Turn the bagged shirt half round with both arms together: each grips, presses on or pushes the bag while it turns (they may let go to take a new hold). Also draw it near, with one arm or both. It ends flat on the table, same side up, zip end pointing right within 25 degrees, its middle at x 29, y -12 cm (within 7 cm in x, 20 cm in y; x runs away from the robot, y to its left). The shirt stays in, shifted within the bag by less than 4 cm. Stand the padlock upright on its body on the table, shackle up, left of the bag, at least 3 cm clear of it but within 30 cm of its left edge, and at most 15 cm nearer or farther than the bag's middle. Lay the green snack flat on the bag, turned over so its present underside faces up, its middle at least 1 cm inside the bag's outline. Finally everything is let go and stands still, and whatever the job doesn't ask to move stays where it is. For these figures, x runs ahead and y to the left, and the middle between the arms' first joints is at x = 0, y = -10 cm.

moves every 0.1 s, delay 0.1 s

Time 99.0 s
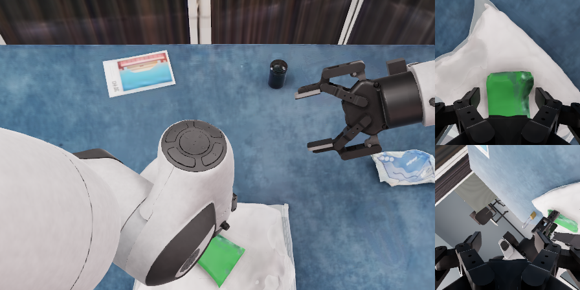C561 R533651342406534495528568432074e588548257 L496692308500600500569500572076e454543245

hold
L500487500
L500474500
L493457503
L486443506
L471441511
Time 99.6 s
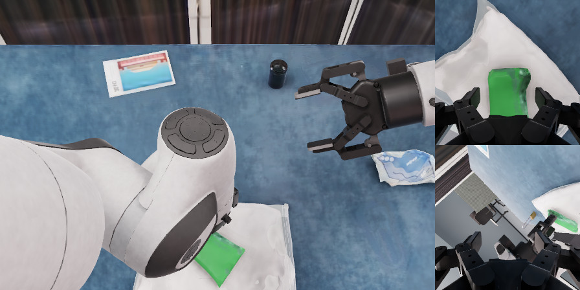C561 R533651342406534495528568432074e588548257 L496686308500600498569502573076e449542241

L459444514
L456455514
L458466513
L471482507502502501500
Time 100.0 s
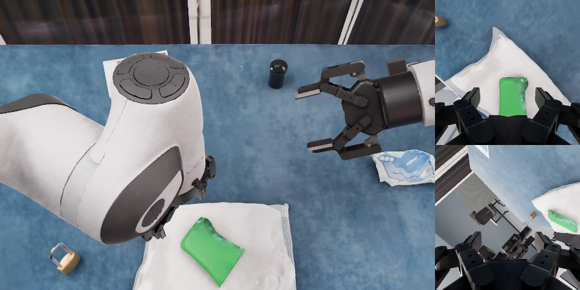C561 R533651342406534495528568432074e588548257 L487669312501600498567501574076e437539230

L484494502502503501500
L493502498501503502500
L497506497501503502500
L497507497501503502500
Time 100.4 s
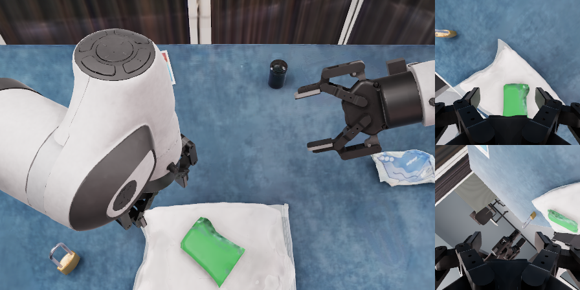C561 R533651342406534495528568432074e588548257 L482664314502600499567500574076e433539226

L497507497501503502500
L498506498501503501500
L500504499
L501502501
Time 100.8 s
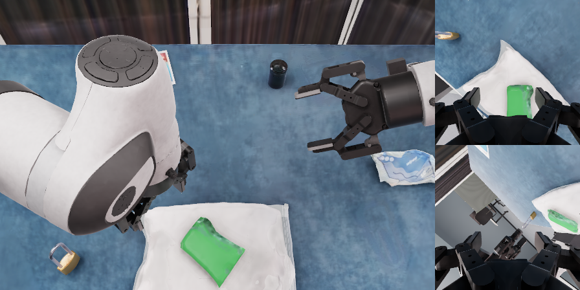C561 R533651342406534495528568432074e588548257 L481666313500600499568501573076e433539226

L501501502
L501500502
hold
hold
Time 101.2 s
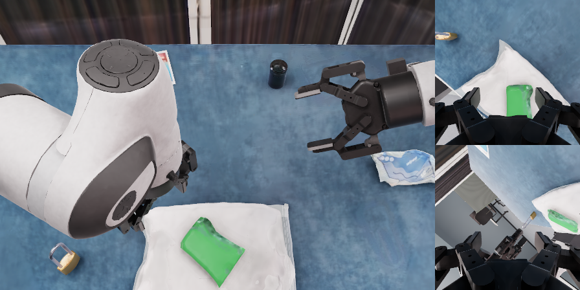C561 R533651342406534495528568432074e588548257 L481666313500600500569500572076e433539226

hold
hold
hold
hold
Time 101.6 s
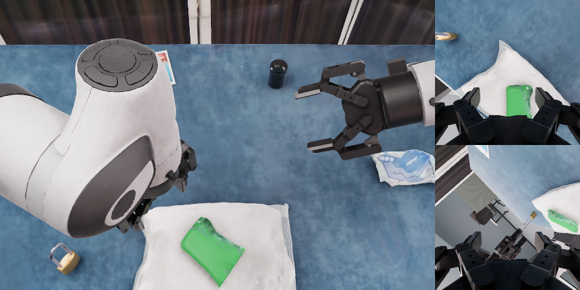C561 R533651342406534495528568432074e588548257 L481666313500600500569500572076e433539226

hold
hold
hold
hold
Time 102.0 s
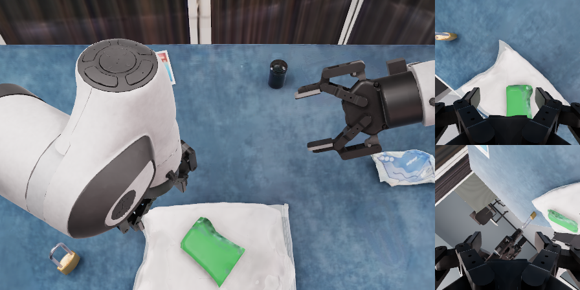C561 R533651342406534495528568432074e588548257 L481666313500600500569500572076e433539226

hold
hold
hold
hold
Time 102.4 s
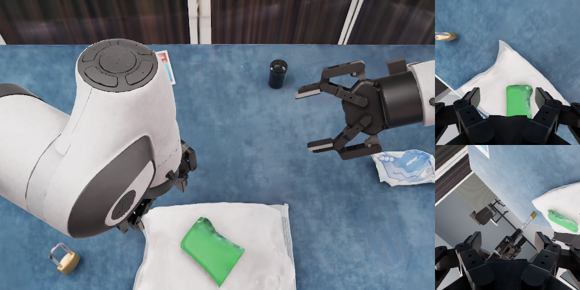C561 R533651342406534495528568432074e588548257 L481666313500600500569500572076e433539226

hold
hold
hold
hold
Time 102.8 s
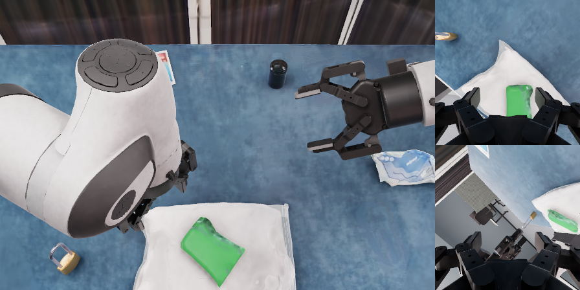C561 R533651342406534495528568432074e588548257 L481666313500600500569500572076e433539226

done
